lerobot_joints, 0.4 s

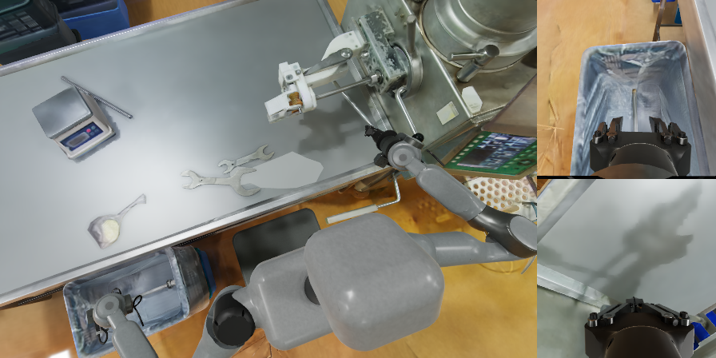R joints 39 -16 -82 126 -49 9 -50, 447 -459 178, 66 -16 -73, 55 77 32, 0. L joints 121 -46 -86 -104 -126 19 -72, 113 714 37, 0 45 -90, 100 1 0, 49. Camera 115 85 1212, 24 -8 -97, -33 -94 0
{"right_j1.pos": 38.6, "right_j2.pos": -16.5, "right_j3.pos": -81.8, "right_j4.pos": 125.6, "right_j5.pos": -48.8, "right_j6.pos": 9.0, "right_j7.pos": -50.4, "right_grip.pos": 0, "left_j1.pos": 121.1, "left_j2.pos": -45.6, "left_j3.pos": -85.5, "left_j4.pos": -104.1, "left_j5.pos": -125.5, "left_j6.pos": 18.6, "left_j7.pos": -72.5, "left_grip.pos": 54}

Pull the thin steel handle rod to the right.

{"right_j1.pos": 38.8, "right_j2.pos": -16.6, "right_j3.pos": -81.9, "right_j4.pos": 123.4, "right_j5.pos": -48.5, "right_j6.pos": 8.2, "right_j7.pos": -49.7, "right_grip.pos": 0, "left_j1.pos": 121.1, "left_j2.pos": -45.6, "left_j3.pos": -85.5, "left_j4.pos": -104.1, "left_j5.pos": -125.5, "left_j6.pos": 18.6, "left_j7.pos": -72.5, "left_grip.pos": 55}
